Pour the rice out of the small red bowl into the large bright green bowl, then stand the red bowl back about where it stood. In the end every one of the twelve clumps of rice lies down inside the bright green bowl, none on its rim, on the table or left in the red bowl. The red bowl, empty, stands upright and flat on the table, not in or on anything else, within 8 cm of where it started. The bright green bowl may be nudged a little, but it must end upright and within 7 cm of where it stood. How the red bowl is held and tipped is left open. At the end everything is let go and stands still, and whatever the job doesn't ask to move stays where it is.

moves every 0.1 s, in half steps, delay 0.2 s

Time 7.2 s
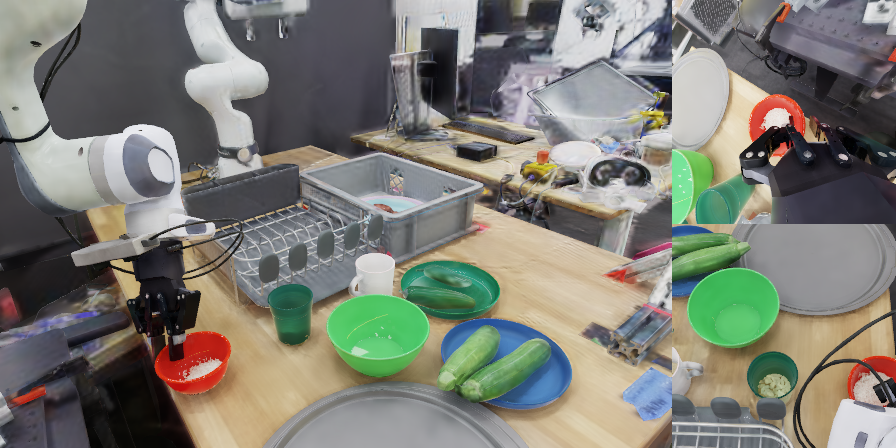C525 R430613379508586450411529535028e403452360

R498498499500500500482
R498498499500500500490
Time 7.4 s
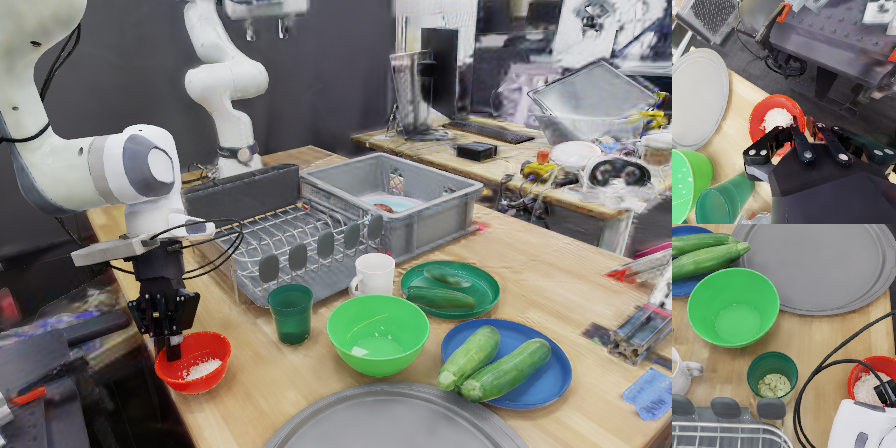C525 R430613379508586450411529535014e403452360

R498498499500500500494
R498498499500500500494
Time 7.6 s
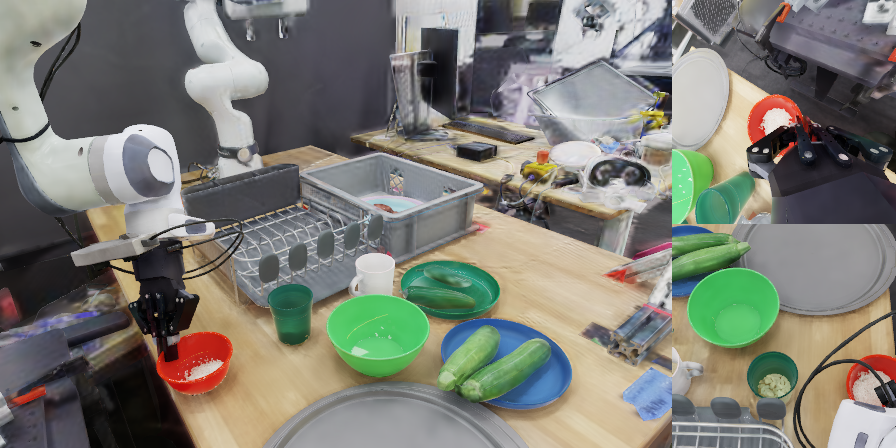C525 R430613379508586450411529535006e403452360

R498498499500500500494
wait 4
R501486498
R501472498
R512436499511504506494
R522404500520506508494
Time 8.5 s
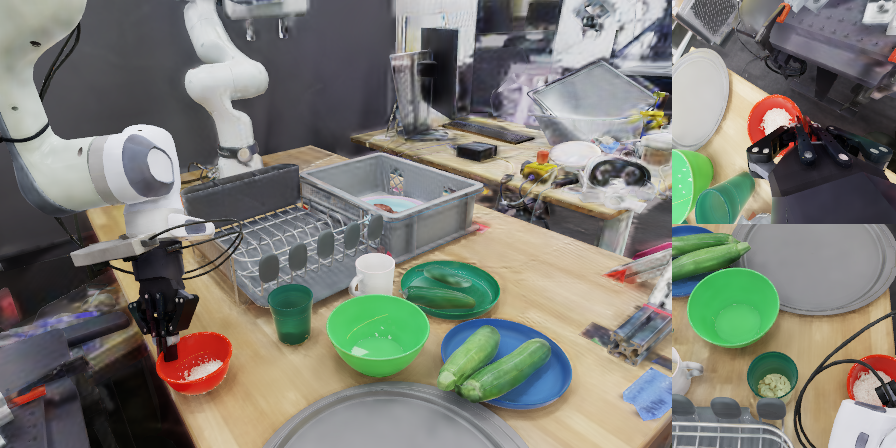C525 R430613379509586450411529535006e402451359

R550380499531508514494
R573370493539508516494
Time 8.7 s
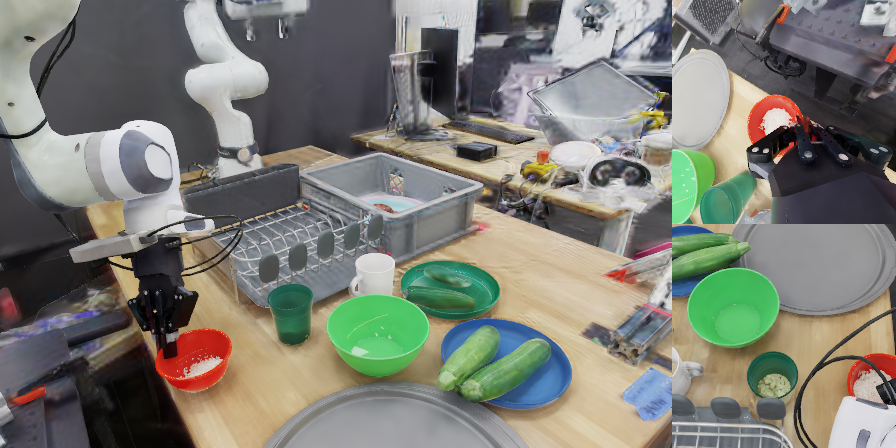C525 R430610379507587451411528537006e401450357

R586390491539508516494
R591414491538506513494
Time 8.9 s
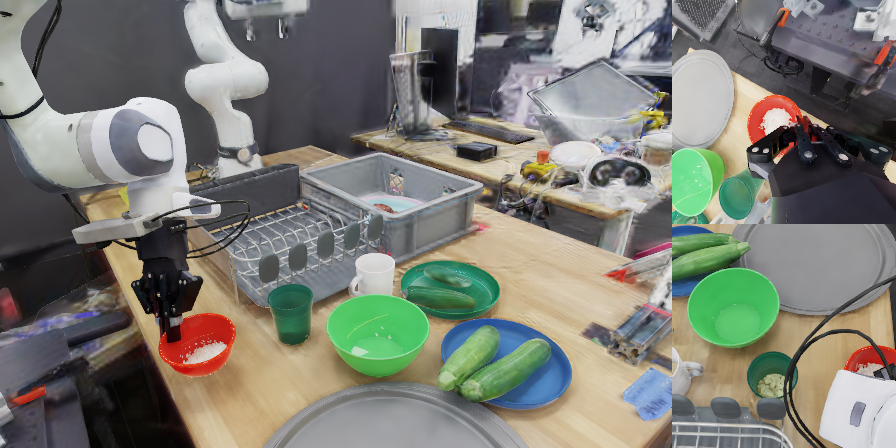C525 R434603380503590458412522542006e397446350

R583438496534504513494
R583458505534504513494
